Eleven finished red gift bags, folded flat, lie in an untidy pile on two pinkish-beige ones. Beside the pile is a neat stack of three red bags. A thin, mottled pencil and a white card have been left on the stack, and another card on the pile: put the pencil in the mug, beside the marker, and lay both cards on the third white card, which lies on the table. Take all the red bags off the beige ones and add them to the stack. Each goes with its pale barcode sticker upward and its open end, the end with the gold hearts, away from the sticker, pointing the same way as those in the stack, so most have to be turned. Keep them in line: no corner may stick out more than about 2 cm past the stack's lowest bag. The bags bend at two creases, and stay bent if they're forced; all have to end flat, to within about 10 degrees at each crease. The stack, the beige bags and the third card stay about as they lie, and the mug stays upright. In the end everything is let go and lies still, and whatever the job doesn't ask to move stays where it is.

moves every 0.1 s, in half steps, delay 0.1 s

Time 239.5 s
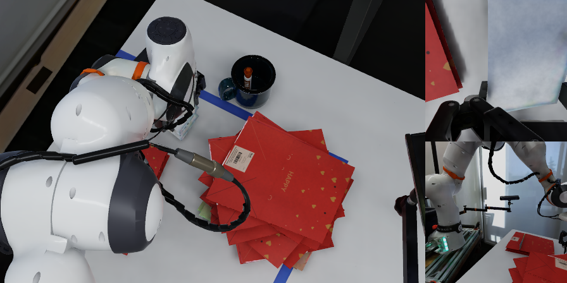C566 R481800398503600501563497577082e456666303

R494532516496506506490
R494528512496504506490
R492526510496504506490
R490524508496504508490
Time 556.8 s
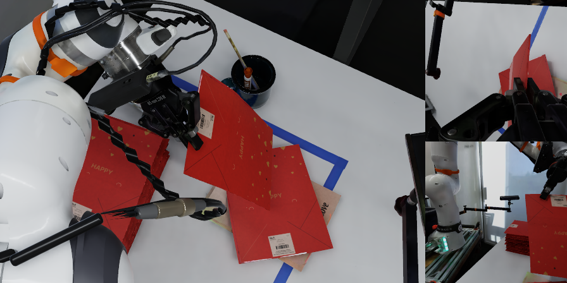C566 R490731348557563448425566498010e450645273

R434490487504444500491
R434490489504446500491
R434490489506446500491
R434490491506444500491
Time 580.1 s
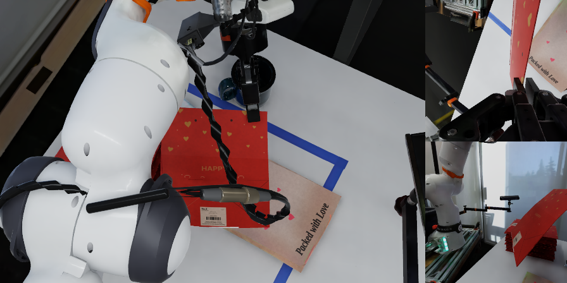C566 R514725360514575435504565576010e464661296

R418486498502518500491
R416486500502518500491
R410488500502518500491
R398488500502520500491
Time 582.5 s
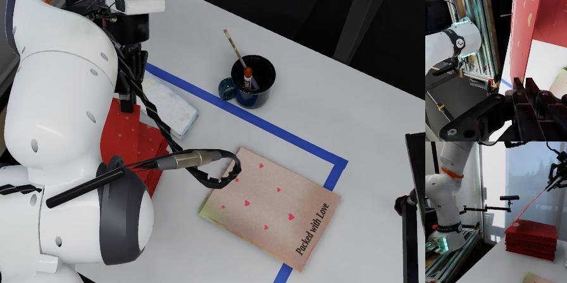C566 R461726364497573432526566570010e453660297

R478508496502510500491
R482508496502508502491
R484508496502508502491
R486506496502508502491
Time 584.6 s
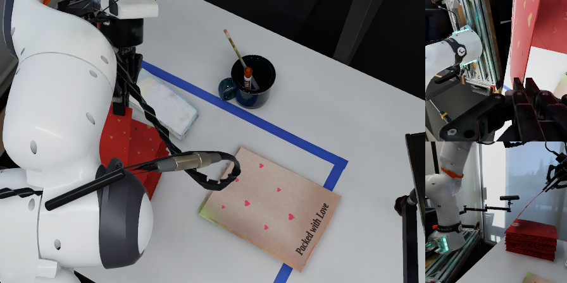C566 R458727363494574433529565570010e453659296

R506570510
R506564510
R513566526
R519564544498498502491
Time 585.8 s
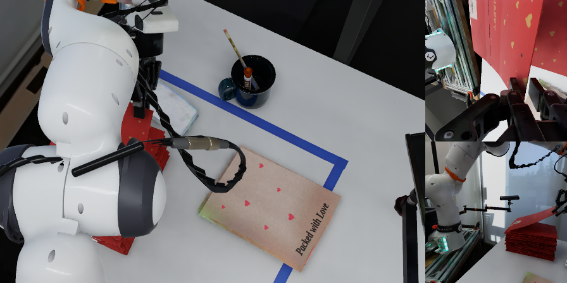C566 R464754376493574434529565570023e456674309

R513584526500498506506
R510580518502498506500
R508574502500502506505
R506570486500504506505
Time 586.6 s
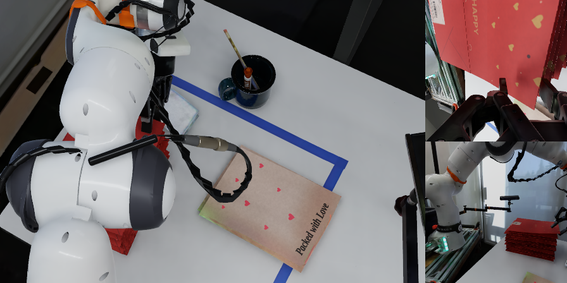C566 R466774377489575434530565569045e458681313

R506484512500498502514
R512482524500498502505
R517464534500498502505
R519450540
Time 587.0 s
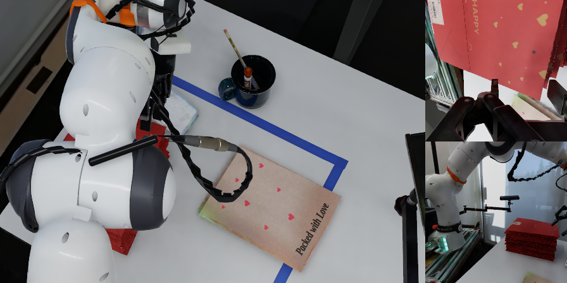C566 R466772379488576436530564570061e458681313

R517420538496496502500
R515398534494496502500
R508376524494496502527
R506366516496496502527
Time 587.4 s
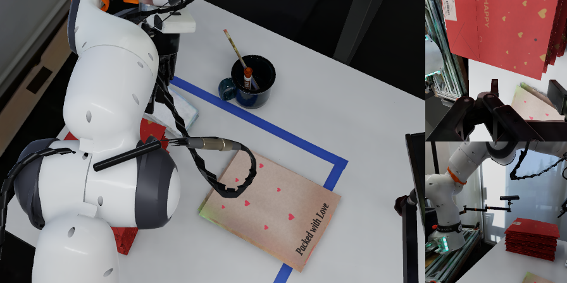C566 R468759383488576436530564570063e460684315

R504408512498496502524
R502452508498496502515
R500492504496496502506
R500512500494498502500
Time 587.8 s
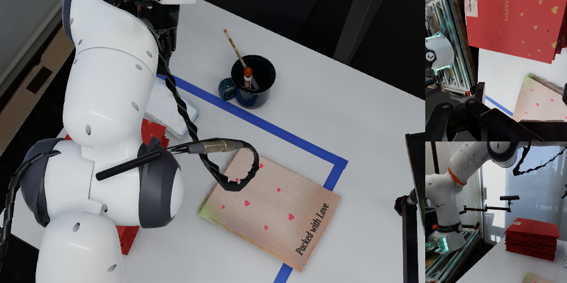C566 R469744385488577437530563571088e460687316

R500514498492498502500
R500510496494498502500
R500504500
R500496504
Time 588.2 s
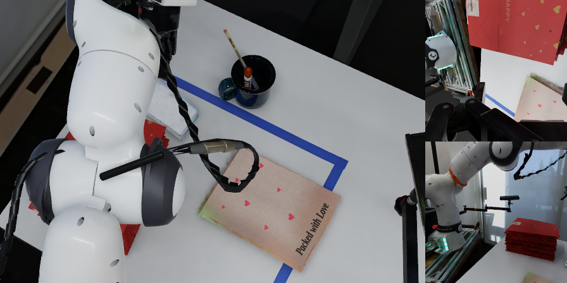C566 R469746384488574434530566569088e461691318

R500488504
R500486504
R500492502
hold
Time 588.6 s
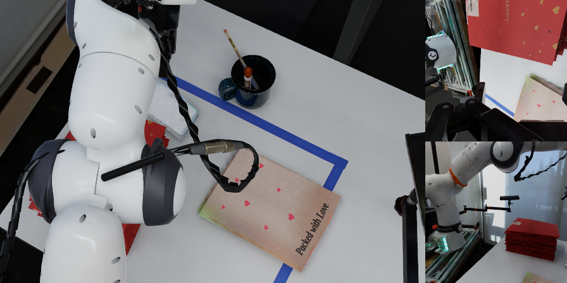C566 R469745385488575435529565570088e461693319

hold
R500504498
R500504498
R500502498
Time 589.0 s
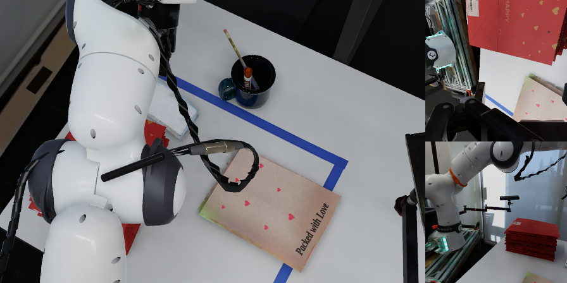C566 R469745385488575435529565570088e461693319

hold
hold
hold
hold
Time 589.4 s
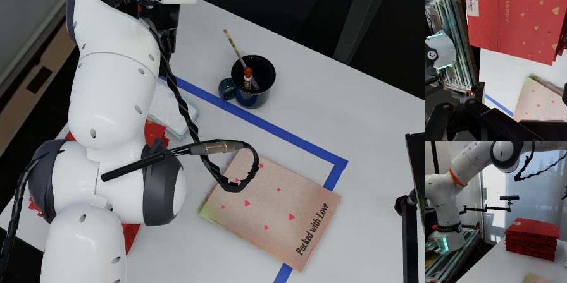C566 R469745385488575435529566570088e461693319

hold
hold
hold
hold
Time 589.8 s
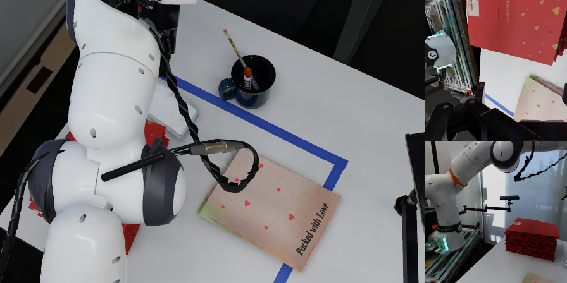C566 R469745385488575434529566570088e461693319

hold
hold
hold
hold
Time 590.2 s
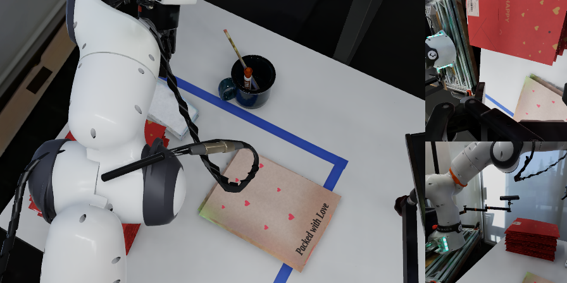C566 R469745385488575434529566570088e461693319

done
